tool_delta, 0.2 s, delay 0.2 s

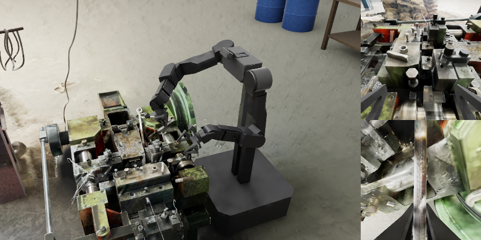R -89 1121 1589, 33 94 -3, 17 -3 99, 16. L 9 1080 1327, -88 34 -33, -36 -2 93, 100. Camera 1155, 0 56 83, 100 0 0

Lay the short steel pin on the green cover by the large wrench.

R464495451498500489484 L500500500500500500499
